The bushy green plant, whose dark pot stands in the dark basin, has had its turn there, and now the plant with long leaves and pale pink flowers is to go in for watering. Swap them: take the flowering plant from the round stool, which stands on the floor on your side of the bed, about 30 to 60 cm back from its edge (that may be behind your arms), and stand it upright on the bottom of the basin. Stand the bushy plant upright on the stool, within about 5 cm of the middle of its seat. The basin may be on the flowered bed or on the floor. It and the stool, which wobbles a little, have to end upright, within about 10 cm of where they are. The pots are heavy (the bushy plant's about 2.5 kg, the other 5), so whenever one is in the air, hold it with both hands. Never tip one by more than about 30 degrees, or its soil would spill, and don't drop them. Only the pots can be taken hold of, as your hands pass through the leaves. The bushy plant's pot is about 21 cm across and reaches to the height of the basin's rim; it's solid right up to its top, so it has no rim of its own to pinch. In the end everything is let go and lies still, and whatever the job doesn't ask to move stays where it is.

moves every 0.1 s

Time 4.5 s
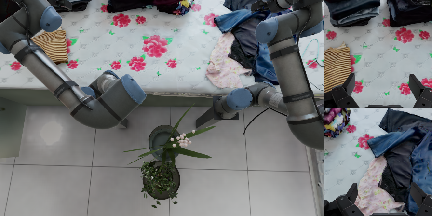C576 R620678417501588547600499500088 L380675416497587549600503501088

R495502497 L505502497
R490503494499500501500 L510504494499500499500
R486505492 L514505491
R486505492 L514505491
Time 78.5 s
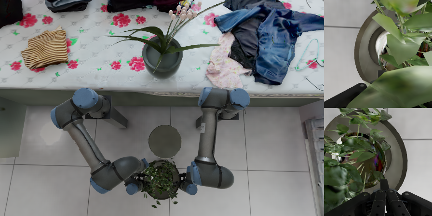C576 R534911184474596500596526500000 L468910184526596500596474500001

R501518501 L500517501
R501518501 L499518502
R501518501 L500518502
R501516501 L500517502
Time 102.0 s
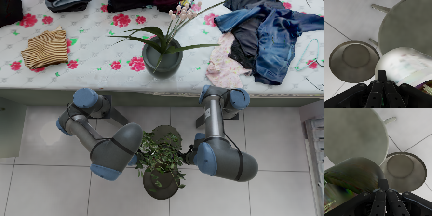C576 R533837240470595500573523435000 L477837240529596500574478563000

R499498515 L508496514
R498498516 L508496514
R499498517 L508496515
R498498515 L507496513
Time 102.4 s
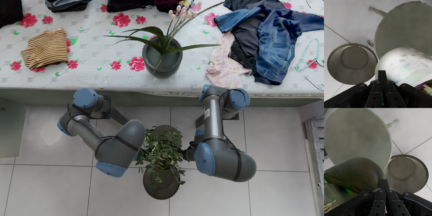C576 R534837245470595500573523435000 L477837246529596500574478563000

R499498515 L508496514
R499498516 L508496514
R499498517 L508496516
R499498515 L507496514
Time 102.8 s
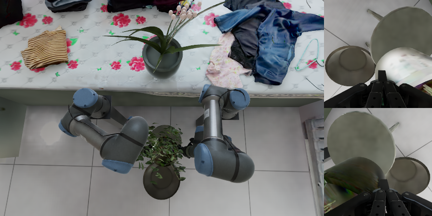C576 R534837251470595500573523435000 L477837251529596500574478563000

R499499515 L507497514
R499500516 L508498514
R499501517 L508499515
R499501515 L508498514
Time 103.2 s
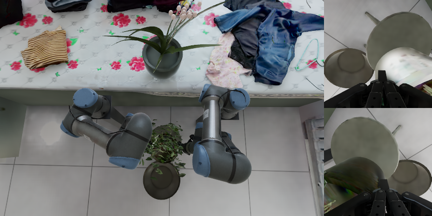C576 R534837256470595500573523435000 L477837257529596500574478563000

R499502514 L507500513
R499504514 L507503513
R499506515 L507505514
R499506514 L507504512
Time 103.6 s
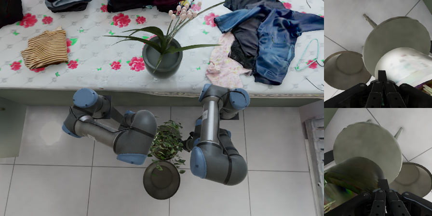C576 R535839261470595500573523435000 L478839262529596500574478564000

R499508511 L507506510
R499510509 L508509507
R498512507 L508511507
R498512506 L508509506
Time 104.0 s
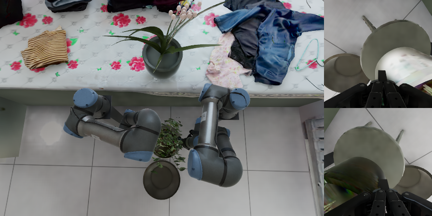C576 R535843265470595500573523435000 L478843265529596500574478564000

R497507503 L507504504
R498506502 L508504501
R497506500 L507505500
R498509501 L507507501
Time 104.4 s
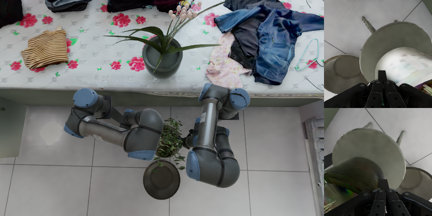C576 R535846266470595500573523435000 L478846266529596500574478564000

R497508500 L507506501
R497507501 L507505500
R497506500 L507505500
R498505500 L507503500
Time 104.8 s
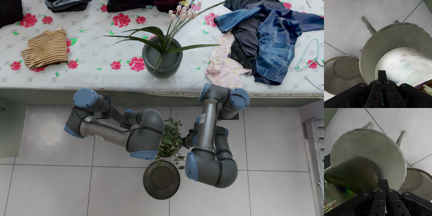C576 R535849267470595500573523435000 L478849267529596500574478564000

R498504500 L507502500
R497503499 L507501499
R497503499 L507501499
R497503499 L507501499
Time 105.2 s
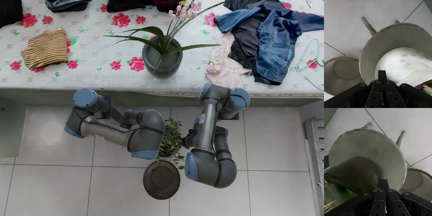C576 R535851267470595500573523435000 L478851267529596500574478564000

R498503500 L507501499
R497503499 L507501499
R497502499 L507500499
R497502498 L507500499
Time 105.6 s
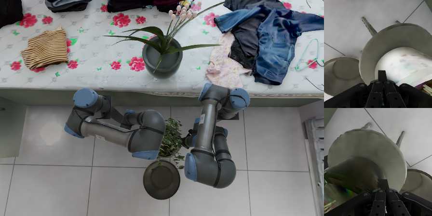C576 R535852267470595500573523435000 L478852267529596500574478564000

R498501499 L507499499
R498501499 L507499499
R498501499 L507499499
R497501499 L507500499
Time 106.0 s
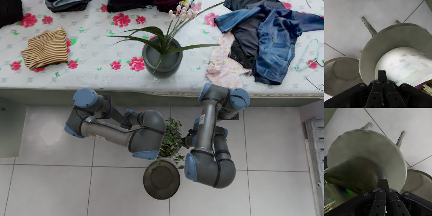C576 R535853267470595500573523435000 L478853267529596500574478564000

R497502499 L507500499
R497502499 L507500499
R497502499 L507500498
R497501499 L507499498
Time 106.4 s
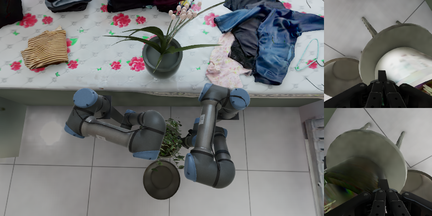C576 R535854267470595500573523435000 L478854267529596500574478564000

R497501499 L507499499
R497501499 L506499499
R497500499 L506499499
R497499499 L507498499
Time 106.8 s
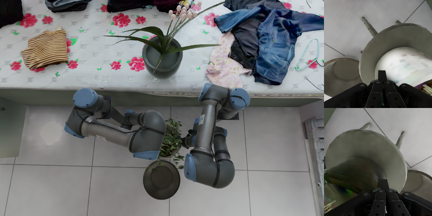C576 R535855267470595500573523435000 L478855267529596500574478564000

R497499499 L507497499
R498499499 L507497499
R498499499 L507497499
R497499499 L507497499
R497498500 L506497499
R497498500 L506497499
R497498500 L506497499
R497498500 L506497499
R497498500 L506497499
R497498499 L506497499
R497498499 L506497499
R497500499 L506498499
R497501499 L506499499
R497502499 L506500499
R497501500 L506500499
R497501500 L506499499
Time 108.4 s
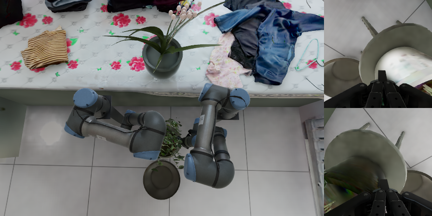C576 R535856267470595500573523435000 L478856267529596500574478564000

R498500500 L505499499
R498500500 L504500500
R498500500 L502500500
L501500500
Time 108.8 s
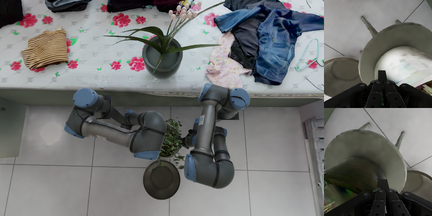C576 R535856267470595500573523435000 L478856267530595499574477564000

L501500500
R499500500 L500501500
hold
R500500500 L499500500
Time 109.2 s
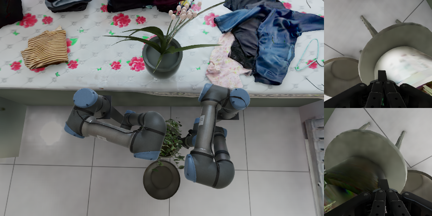C576 R535856267469595500573523435000 L478856267531595499573477564001

R502500500 L498500500
R503500500 L497500500
R504500500 L496500501
R503500501 L496500501
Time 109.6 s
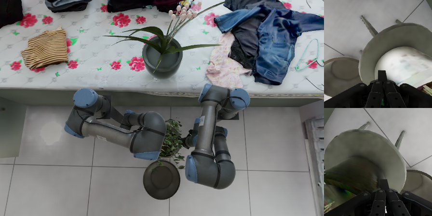C576 R536856266469595499572523435000 L478856267531595499573477564001

R503500501 L496500501
R503500501 L497501500
R504500501 L496501500
R503500501 L497501500
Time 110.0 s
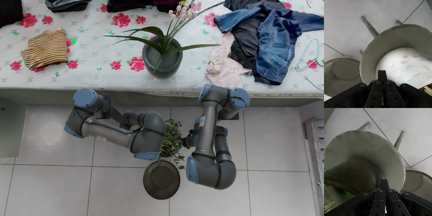C576 R537856266469595499572523435000 L477856267531595499573477564001

R502500501
hold
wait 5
R502495500 L498494500
R504489500 L497488500
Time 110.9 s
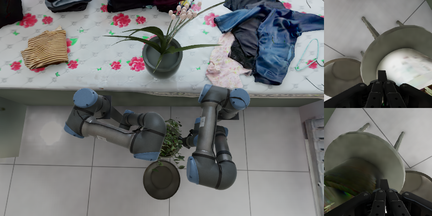C576 R537855267469595500572524435000 L476855267531595500573477564001

R505484498 L496483499
R504483497 L497483499
R504483498 L496483499
R504483498 L497483499
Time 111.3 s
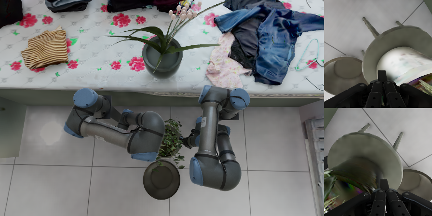C576 R539850267469595500572523435000 L474849267531595499573477564001

R504483498 L497483499
R502488498 L498488499
R501487499 L499488499
R500486498 L500487499
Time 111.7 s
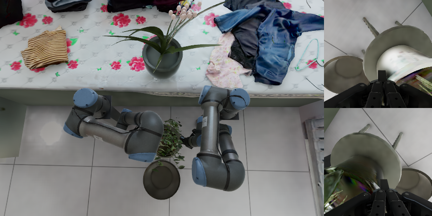C576 R540845266469595500572523435000 L473845267531595499573477564001

R500482498 L501482499
R499483498 L501482499
R499483499 L501482499
R499483499 L501483499
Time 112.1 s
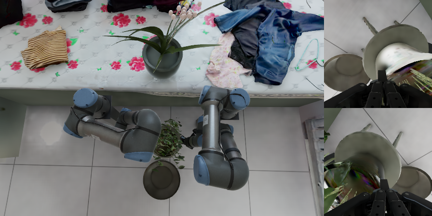C576 R540839266469595500572523435000 L473839266531595499573477564001

R499483499 L501483499
R499484499 L501484499
R499484499500499500500 L500484500
R499484500 L500484501501500499500
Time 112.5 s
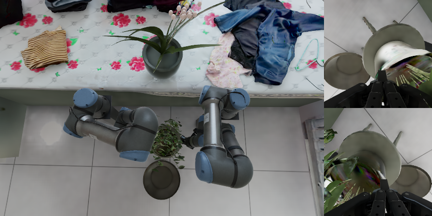C576 R540833266469595500573524436000 L473833266531595500573477564001

R499483500501498500500 L501483501501501499500
R499483501 L501482501
R499482500501498501500 L501482501500502499500
R498482501 L501482501
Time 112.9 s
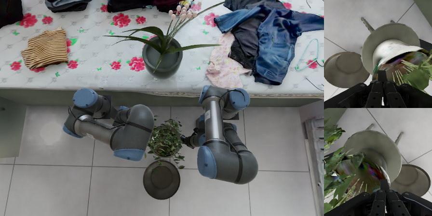C576 R540827267469595500574525437000 L473827267532595500574475562001

R498483500501498501500 L501483501501502499500
R498484501 L501484500
R499484501501498501500 L500484501501502499500
R499484502 L500484501
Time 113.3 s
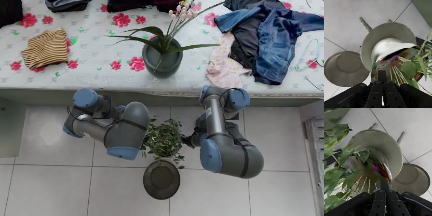C576 R539822267468595501575526439000 L473821267532595500575474561001

R498483501 L500483502501502499500
R498483501500498500500 L501483502
R498483501 L501483503501502499500
R499483502501498501500 L501483502
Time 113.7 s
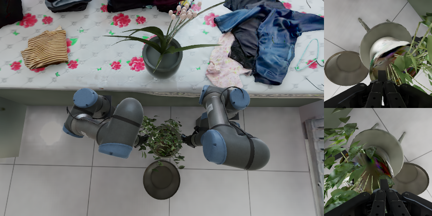C576 R539816268467595501576527441000 L473816268533594501576473559001

R498483502 L501483502501502499500
R498484502501498501500 L500484502
R498484501 L500484502
R499484501 L500484502500502499500
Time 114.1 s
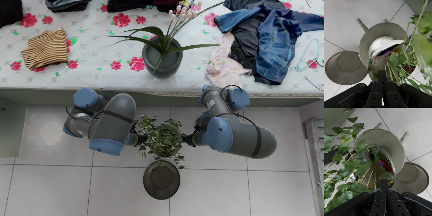C576 R538810268467594501577528442000 L473810269534594501577472558001

R498483501500499501500 L501482502
R498483502 L500483502501502499500
R498483502501498501500 L501482502
R499482502 L501483502501502499500
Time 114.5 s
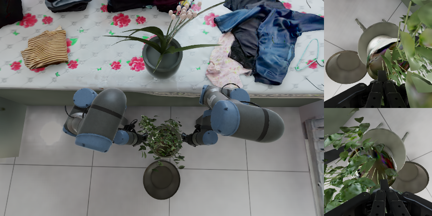C576 R538804269466594501577529444000 L473804269535594501578470556001

R498483502501498501500 L501483502
R498484502 L500485502
R498484502501498501500 L500484502501501500500
R499484502 L500483502501502499500
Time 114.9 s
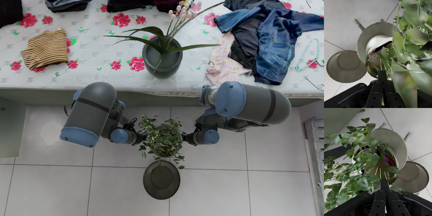C576 R537798270465594502578530446000 L472798270535594501578470554001

R498483501501498501500 L501482502
R498483501 L500483502
R498482501500498501500 L501483502500502500500
R498482501 L500483502501502499500
